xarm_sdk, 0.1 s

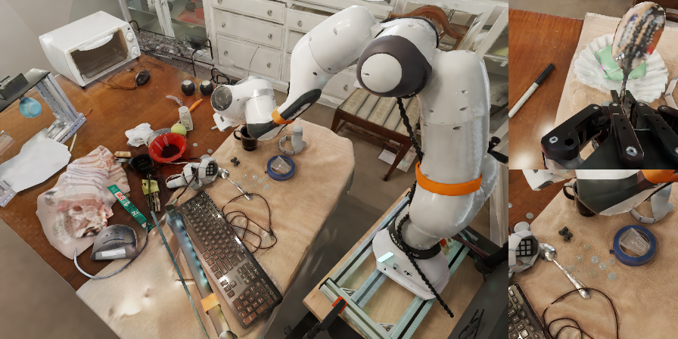R 658 18 113, 26 -56 -79, -91 -42 0, 9. Camera 37 560 888, 45 -40 -80, -66 -75 0
arm.set_servo_cartesian([658.2, 18.4, 113.1, -179.9, -38.1, -65.2])
arm.set_gripper_position(89)

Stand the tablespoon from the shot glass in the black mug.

arm.set_servo_cartesian([655.9, 17.5, 114.1, -180.2, -38.1, -65.0])
arm.set_gripper_position(49)
